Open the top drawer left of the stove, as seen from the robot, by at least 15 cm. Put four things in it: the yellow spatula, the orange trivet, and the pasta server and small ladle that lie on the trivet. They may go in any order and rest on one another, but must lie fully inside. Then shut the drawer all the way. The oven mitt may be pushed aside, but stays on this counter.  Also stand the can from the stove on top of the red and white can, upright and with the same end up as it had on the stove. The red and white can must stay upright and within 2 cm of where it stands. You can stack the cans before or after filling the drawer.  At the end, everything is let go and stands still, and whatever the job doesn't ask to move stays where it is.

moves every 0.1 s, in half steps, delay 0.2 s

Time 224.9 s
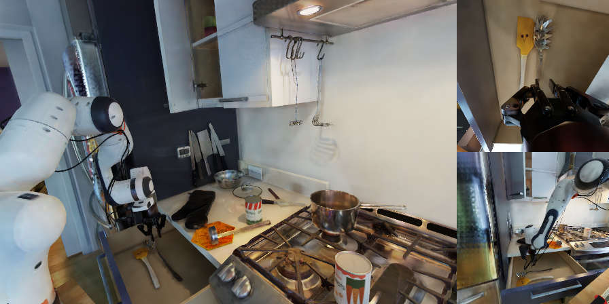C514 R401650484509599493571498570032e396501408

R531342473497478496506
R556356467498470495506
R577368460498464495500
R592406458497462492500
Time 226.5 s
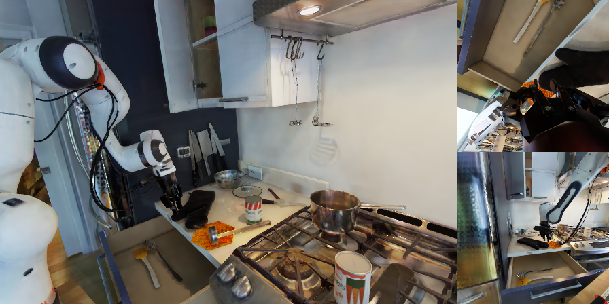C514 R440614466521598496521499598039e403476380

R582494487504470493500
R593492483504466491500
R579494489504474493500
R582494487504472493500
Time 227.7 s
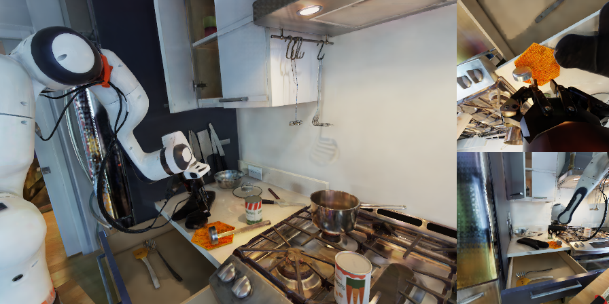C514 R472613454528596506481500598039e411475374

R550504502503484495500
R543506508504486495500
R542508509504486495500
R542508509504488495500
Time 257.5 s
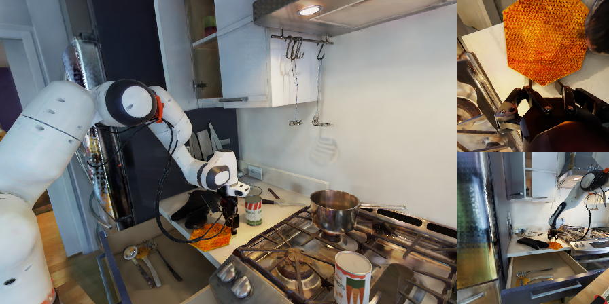C514 R490639460500600501463499593062e431498392

R473500491
R471500490
R469502490
R474500494
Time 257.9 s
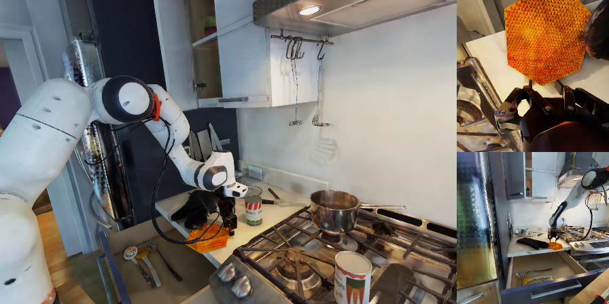C514 R488639459500600501462499593062e430497391

R479500497
R487500500
R489500504
R489500504
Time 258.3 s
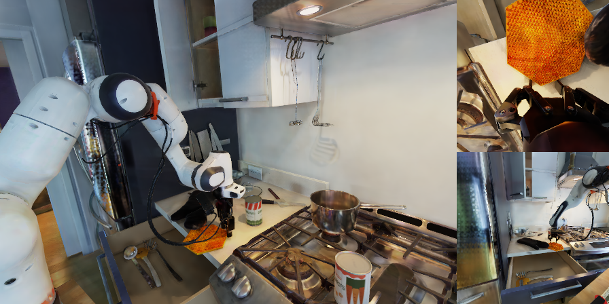C514 R486639457500600501462499593062e429496390

R491500505
R492500503
R496500503
hold
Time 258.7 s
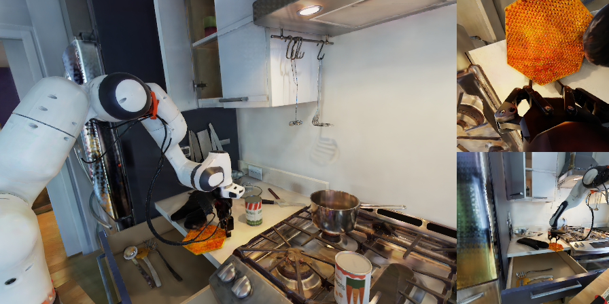C514 R485639457499600501464499593062e429495390

hold
hold
R502460501
R504420502
R486394497493490492500
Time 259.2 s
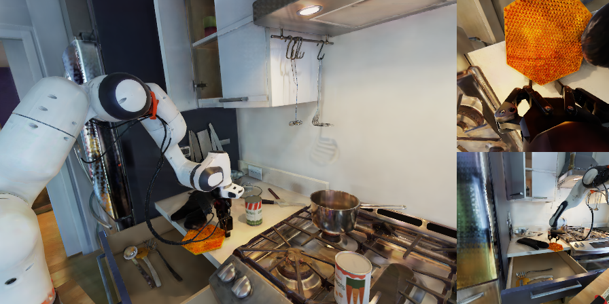C514 R485638458500600501464499593062e428494390

R465382490486480484500
R443410479477470473500
R432440471473466469500
R427470467472464466500
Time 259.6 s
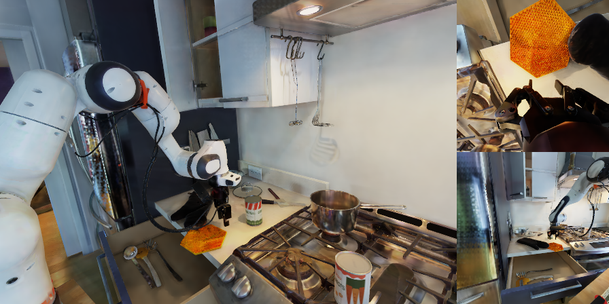C514 R482624460506600498457505590062e422488387

R433484465472464466500
R441490467473464464495
R446488469475464465495
R447486472475462465495
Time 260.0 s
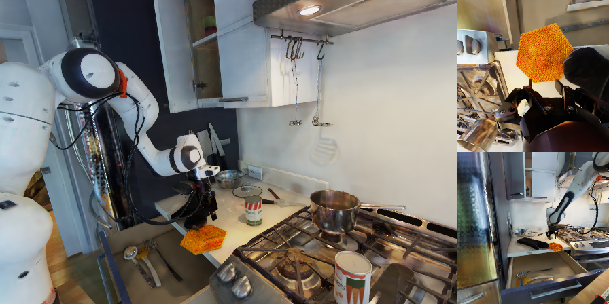C514 R469621457524596488444524579061e411482386

R448482475473462464500
R449482477474462463500
R450482480474462463500
R451484483474462463500
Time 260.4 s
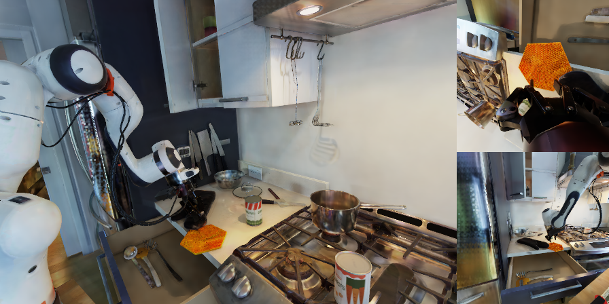C514 R459621454542589483435543563056e403480386

R452484483474462463500
R455486487476462462500
R454486489476462462500
R453488492476462462495
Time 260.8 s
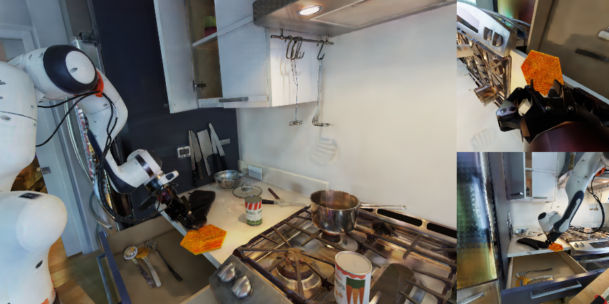C514 R448620451560578482434561543056e396479387

R452492494476462464495
R468494502483472472500
R475498506484474474500
R483500507485476475500
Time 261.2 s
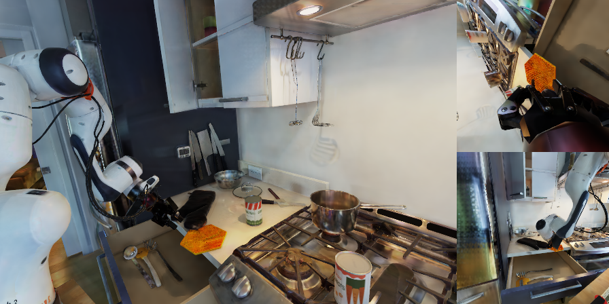C514 R439619448575565486439575524051e389480388

R485500508485478475500
R484502510488480479500
R485502513489484481500e487518522
R489502513490484484500e491518522
